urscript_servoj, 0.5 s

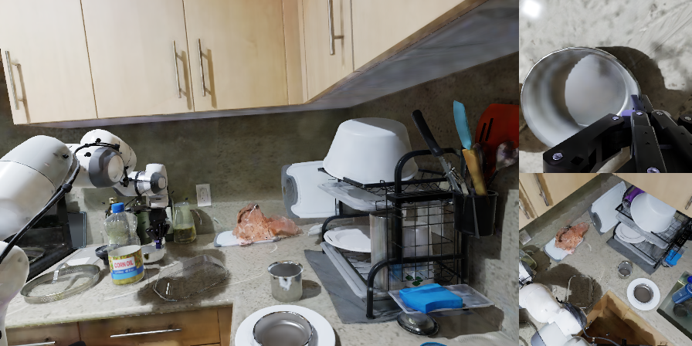R joints 36 51 9 -68 -7 111 108, 532 497 46, -11 -6 -99, 88 45 -12, 3. Camera 88 -642 457, 68 73 -12, 72 -69 -8
servoj([0.6341, 0.8895, 0.1643, -1.1816, -0.1194, 1.9293, 1.8873])
rq_move(247)

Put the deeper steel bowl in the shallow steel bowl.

servoj([0.6251, 0.8829, 0.1619, -1.0047, -0.1101, 1.7418, 1.8519])
rq_move(255)
